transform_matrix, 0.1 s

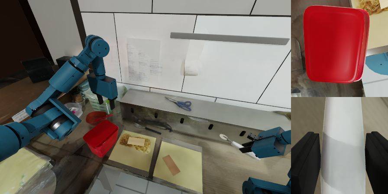R 414 -484 134, 33 31 -89, 65 -76 -2, 29. L 563 200 281, 1 1 -100, -51 -86 -1, 72. Base. Camera 58 1 689, 81 0 -58, 0 -100 1
right matrix: 0.686 0.649 0.328 0.414 0.573 -0.760 0.306 -0.484 0.448 -0.022 -0.894 0.134; gripper: 0.029
left matrix: 0.860 -0.510 0.008 0.563 -0.510 -0.860 0.007 0.200 0.004 -0.010 -1.000 0.281; gripper: 0.072
base: 0.000 0.000 0.000

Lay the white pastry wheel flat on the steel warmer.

right matrix: 0.664 0.668 0.336 0.429 0.600 -0.744 0.295 -0.484 0.447 0.006 -0.895 0.190; gripper: 0.000
left matrix: 0.860 -0.510 0.008 0.563 -0.510 -0.860 0.008 0.200 0.003 -0.011 -1.000 0.280
base: 0.000 0.000 0.001
